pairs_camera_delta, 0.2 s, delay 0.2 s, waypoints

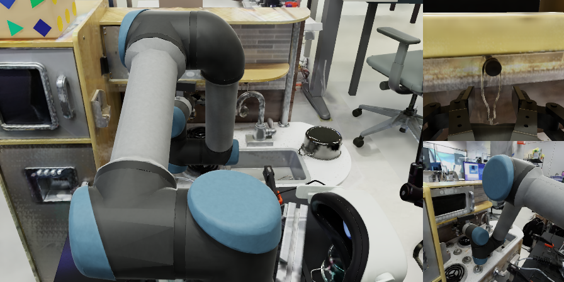R -76 -158 1278, 12 -39 91, 99 8 -10, 43. Camera 726, 1 -84 -55

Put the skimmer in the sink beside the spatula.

position x=-2 y=-2 z=+7 rotation rx=+0.1 ry=-0.1 rz=-0.1 grip=-1
